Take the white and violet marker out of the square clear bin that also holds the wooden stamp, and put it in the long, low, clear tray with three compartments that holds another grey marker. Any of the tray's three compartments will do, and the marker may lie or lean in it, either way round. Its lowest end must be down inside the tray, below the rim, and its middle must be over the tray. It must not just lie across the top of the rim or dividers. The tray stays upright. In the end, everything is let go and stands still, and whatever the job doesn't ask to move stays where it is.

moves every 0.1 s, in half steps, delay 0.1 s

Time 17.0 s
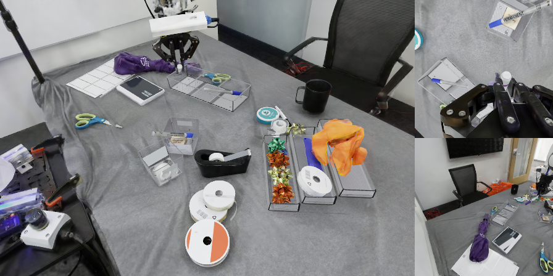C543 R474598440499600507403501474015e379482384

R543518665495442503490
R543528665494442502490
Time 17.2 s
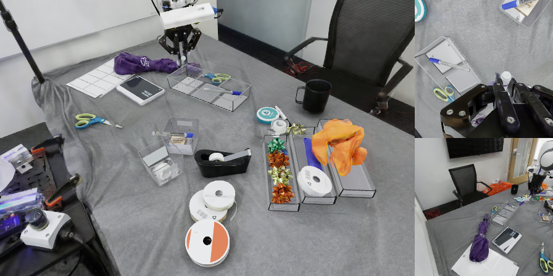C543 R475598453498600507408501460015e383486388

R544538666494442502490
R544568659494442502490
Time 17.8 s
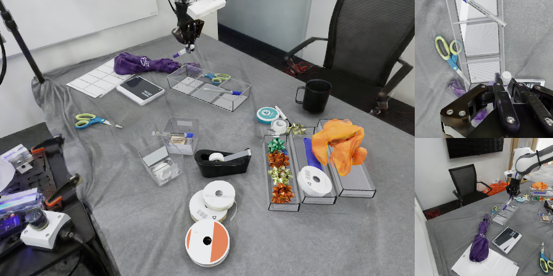C543 R478609486494600508433502425015e397507404

R531588542492484498490
R525556522492492498490
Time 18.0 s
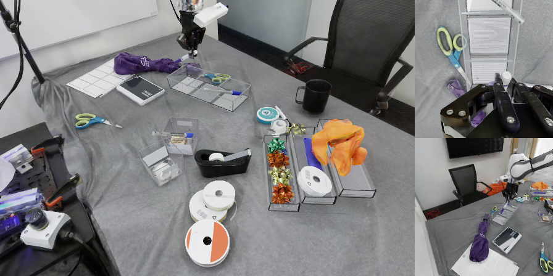C543 R480616490493599508437502422015e400514407

R518532509492496498490
R514518503492496498490
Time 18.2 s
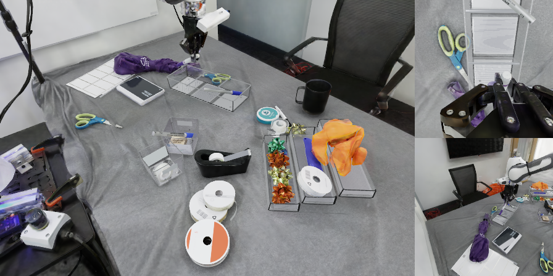C543 R481619492493599508438502422015e401517408

R511512498492496498490
R508514497492496498490
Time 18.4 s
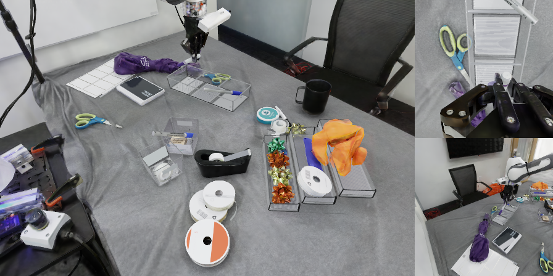C543 R482618492493599508438502421015e401518409

R505518497492498498490
R503520498493498497490
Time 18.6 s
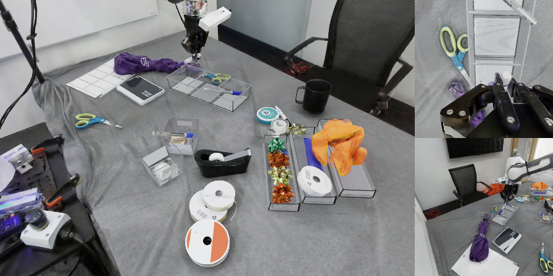C543 R482618492493600506439501421015e401519409

R503516498
R503508498
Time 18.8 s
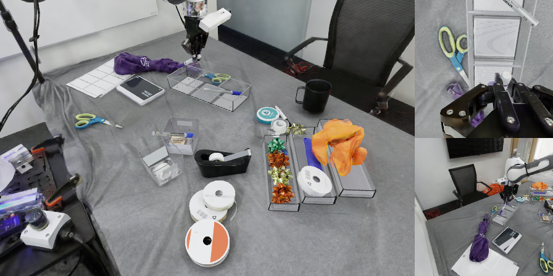C543 R482620492494600505440500420015e402520410

R505500497
R503496498
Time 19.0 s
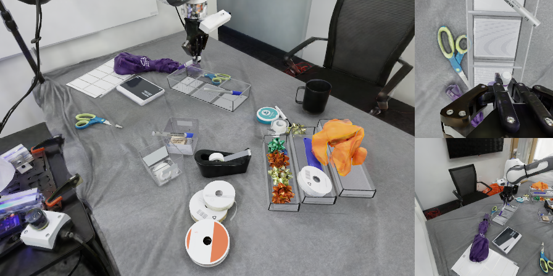C543 R482621492494600505440500420015e402521410

R501494497
R498496497
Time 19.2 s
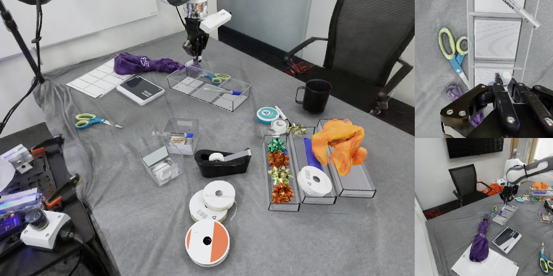C543 R483621492494600505440500420015e402521410

R496498498
R496498498
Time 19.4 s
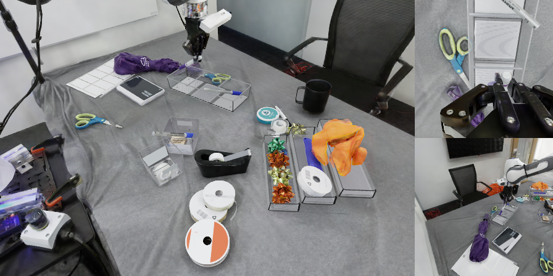C543 R483621492495600504440500420015e402521410

R496498498
R498498497
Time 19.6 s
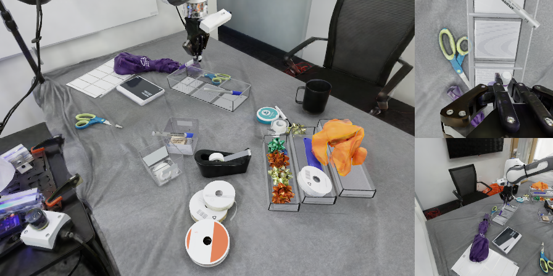C543 R482621492495600504439500420015e401521410

R498498497
R498498497
R498498497
R496498498
R496498498
R496498498
R496498498
R496498498
hold
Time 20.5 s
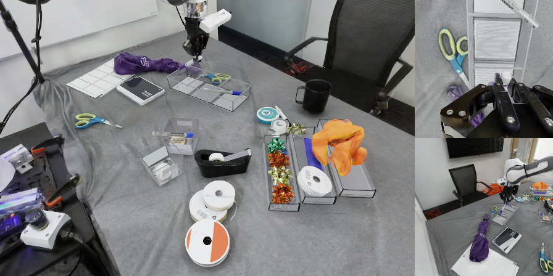C543 R482621492495600504439500420015e401521410

hold
hold
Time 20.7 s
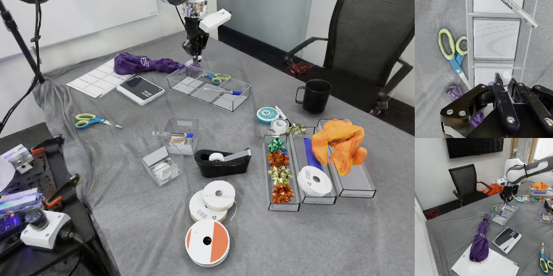C543 R482620492494600504439500420015e401520410

hold
hold
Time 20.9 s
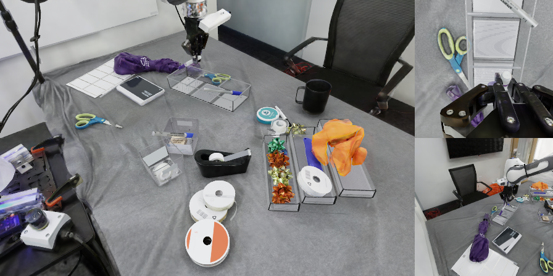C543 R482620491494600504439500420015e401520410

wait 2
R504522502
R507542503
R508564504500502500490
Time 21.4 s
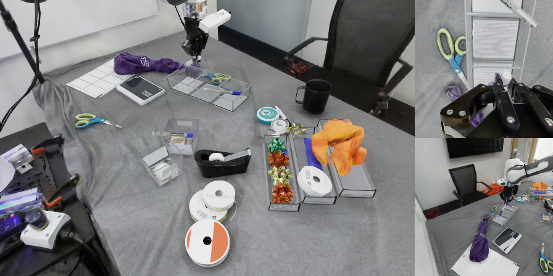C543 R481622491494600503439499420015e401520410

R511582509
R515586514
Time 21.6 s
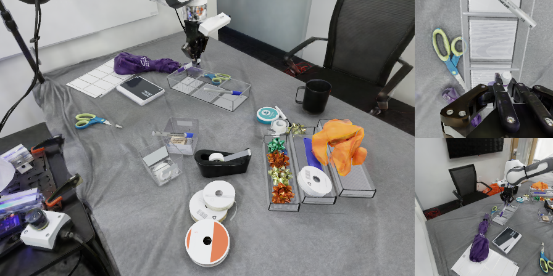C543 R481627490493600502439497421015e402523410

R517580518
R518562519504502495490
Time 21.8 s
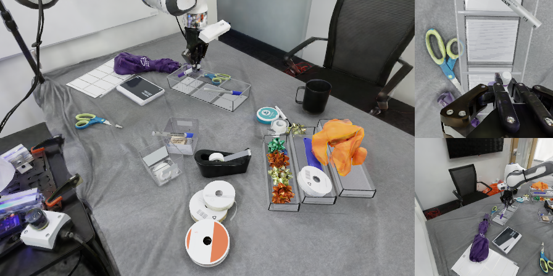C543 R480631490492600502439497421015e403524411

R521546520504502495490
R522528521504500495490
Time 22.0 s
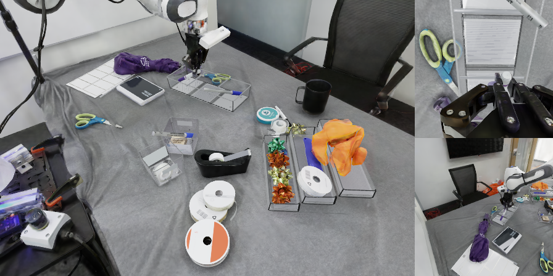C543 R480635490492600503439497421015e403526411

R522518521504500495490
R522514521504500495490
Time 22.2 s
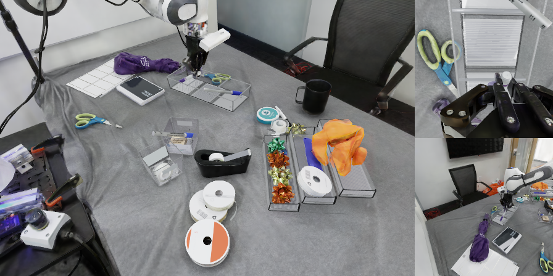C543 R480636490492600503438497421015e403527411

R521512520504500495490
R518514519
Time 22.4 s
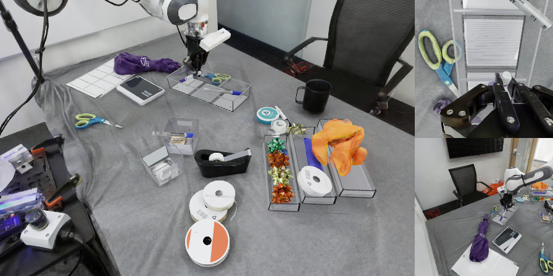C543 R481636490492600503438498421015e403527411

R517514518
R516514516
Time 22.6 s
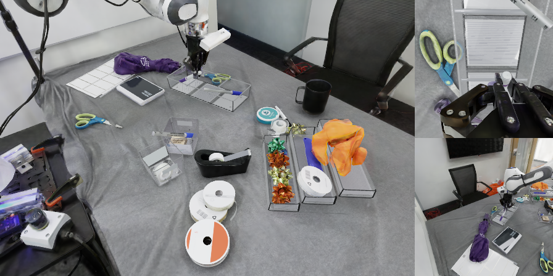C543 R481636491493600503439498421015e403528412

R513508513
R511502509
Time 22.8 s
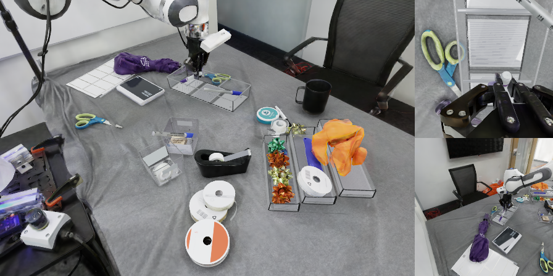C543 R482638492494600504439499421015e404529412

R508498504
R503498501
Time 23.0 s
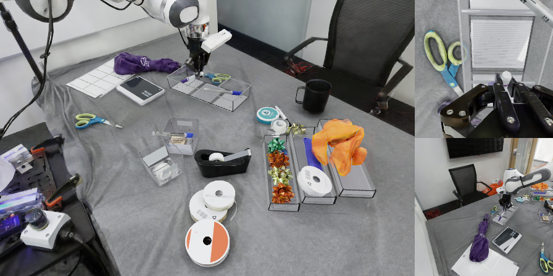C543 R483638492495600504438500421015e404531412

hold
R498498497
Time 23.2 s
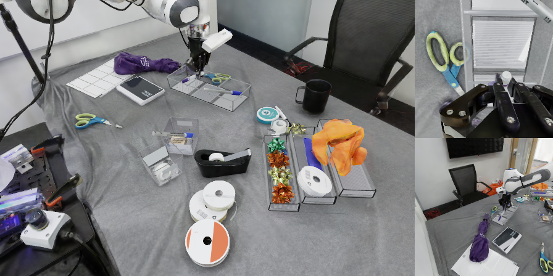C543 R483638492495600505438500421015e404531412

R498498497
R498498497
R498498497
R498498497
R498498497
R498498497
R498498497
R498498497
R498498497
R496498498
R496498498
R496498498
R496498498500500500518
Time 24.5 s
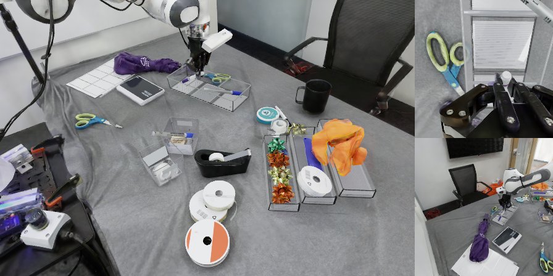C543 R483638492495600505438500421015e404531412

R496498498500500500518
R496498498500500500518
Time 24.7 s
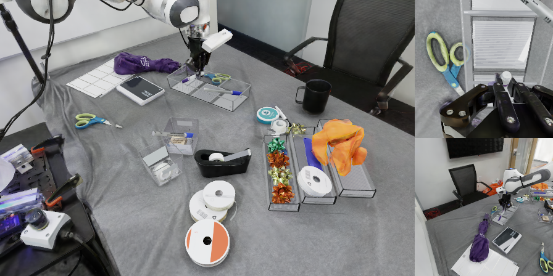C543 R483638492495600505438500421023e404531412

R498498497500500500509
R499498498
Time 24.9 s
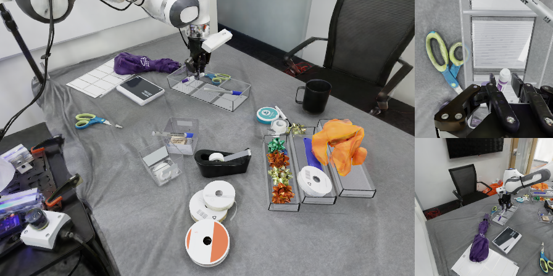C543 R483638492494600504438500421032e404530412

hold
hold
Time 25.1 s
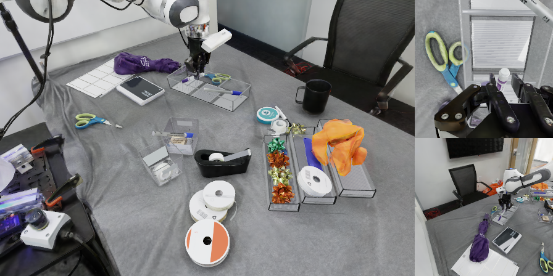C543 R483637492494600504438500421032e404530412

hold
hold
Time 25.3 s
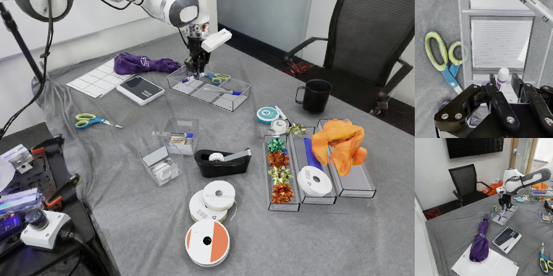C543 R483637492494600504438500421032e404530412

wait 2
R501482502500500500505
R501464502500500500505
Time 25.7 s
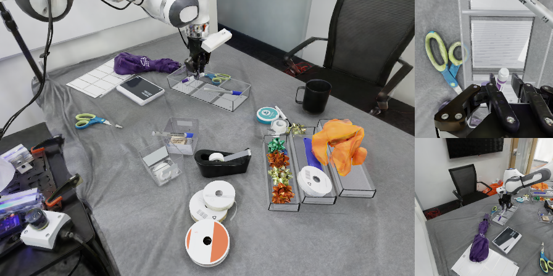C543 R483637492495600504438500421035e404530412

R500434500500500500515
R496410498499500503510
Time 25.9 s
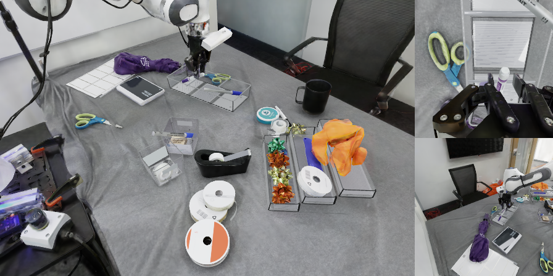C543 R484634493496600505438502421038e403528412

R491400494498500504518
R488398493496500505509
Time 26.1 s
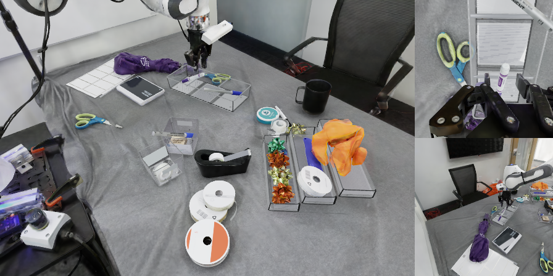C543 R485627493497600505438502421048e403525411

R485418493497500507512
R484438494499500506500
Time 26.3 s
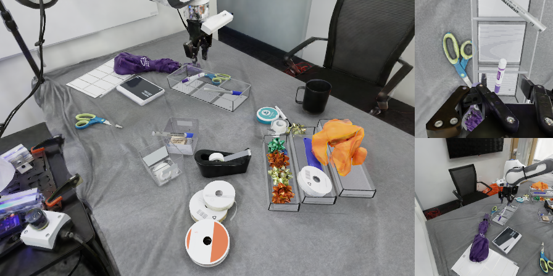C543 R485619493497600505438502421057e402522411

R483468497500498507500
R483488497500498507500
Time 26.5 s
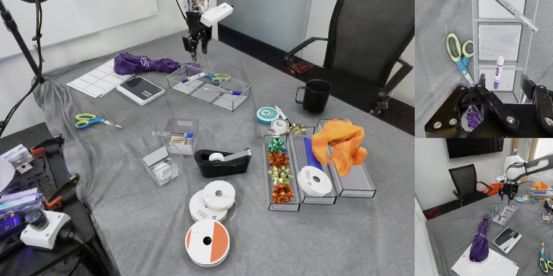C543 R485615492498600505438502421060e401520410

R484498499500498507500
R484502499500500507500
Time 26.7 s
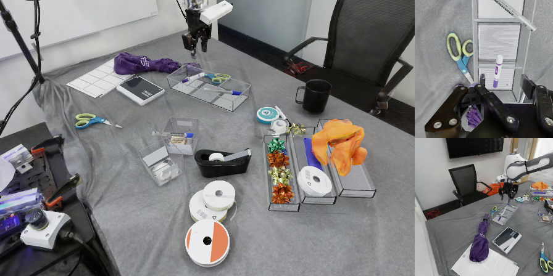C543 R485615492497600504438502421060e401519410

R486500500500500507500
R487498502500500507500
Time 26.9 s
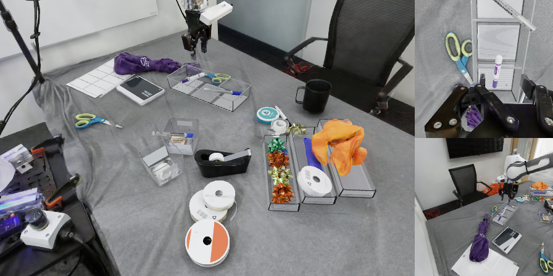C543 R484615492497600504438501421060e401519410

R489496502
R495496503
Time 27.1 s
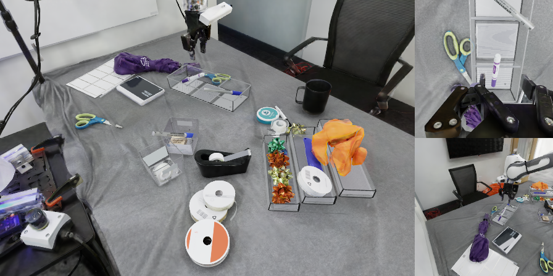C543 R483615492495600504438500421060e401519410

R498496504
R501496504
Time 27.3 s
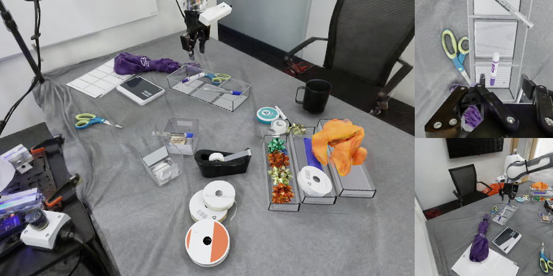C543 R483615492494600504438500421060e401519409

R502498503
R502500503
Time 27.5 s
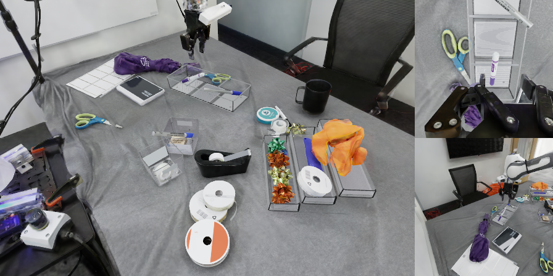C543 R483615492494600504438499421060e401519409

R502502503
R501504504
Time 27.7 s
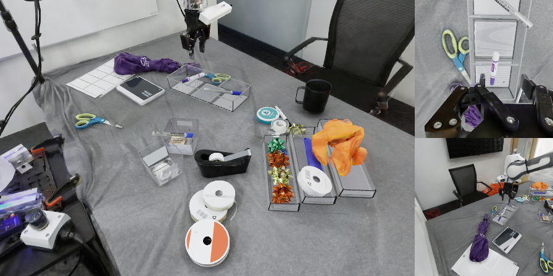C543 R483614492494600504438500421060e401519409

R501504504
R502504503
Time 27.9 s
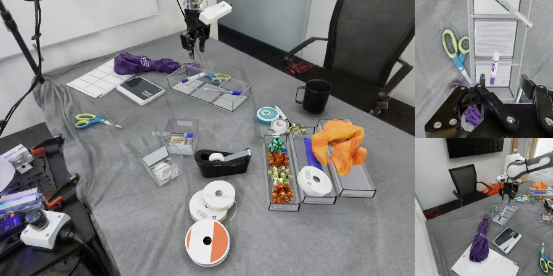C543 R483614492494600504438500421060e401519409

R502504503
R502504503
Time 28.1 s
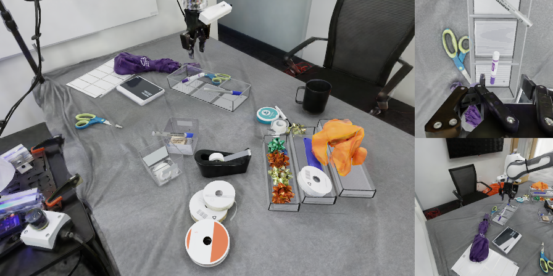C543 R483614492494600504438500422060e401519409

R501504502
R501504502
R501504502
hold
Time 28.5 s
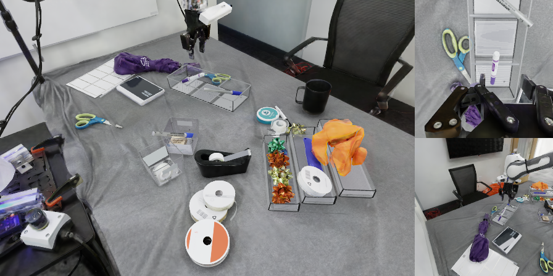C543 R483615492494600504438499422060e401519410

hold
hold
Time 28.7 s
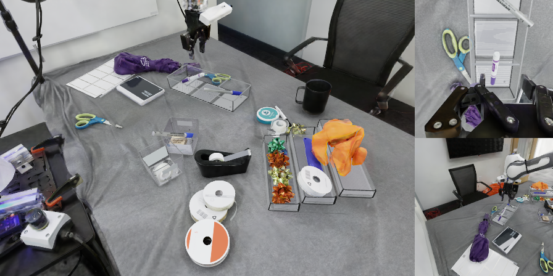C543 R483615492494600504438500422060e401520410

hold
hold
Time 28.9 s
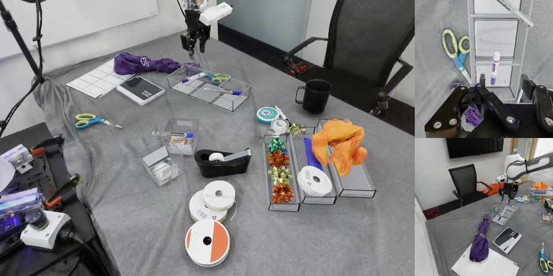C543 R483615492494600504438500422060e401520410

hold
hold
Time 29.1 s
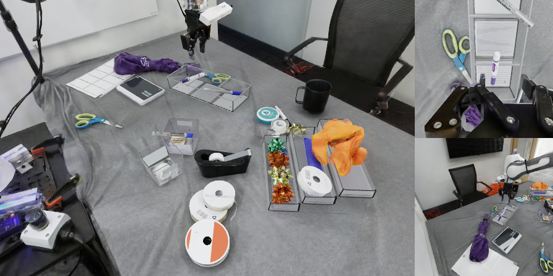C543 R483615492494600504438500422060e401520410

hold
hold
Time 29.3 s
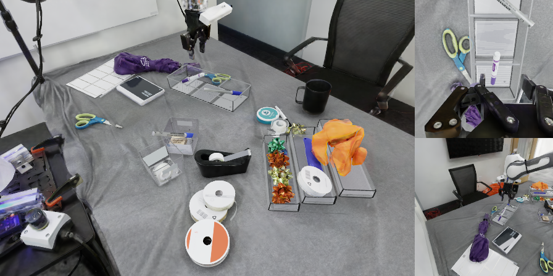C543 R483615492494600504438500422060e401520410

hold
hold
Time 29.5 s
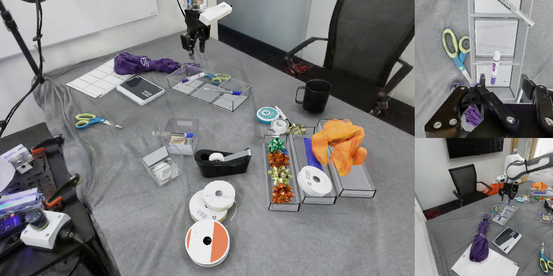C543 R483615492494600504438500422060e401520410

hold
hold
